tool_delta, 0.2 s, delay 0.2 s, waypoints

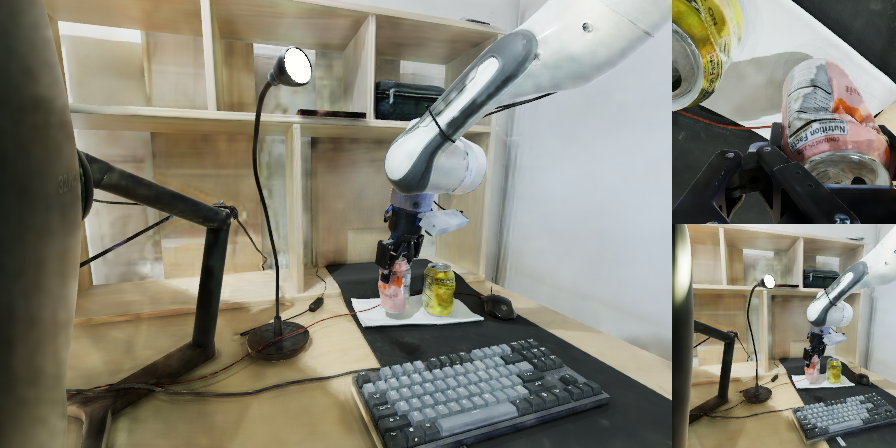R 137 230 650, -13 98 16, -74 2 -67, 67. Camera 339, 0 16 99, 100 0 0

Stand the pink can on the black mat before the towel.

R504505491498500502499
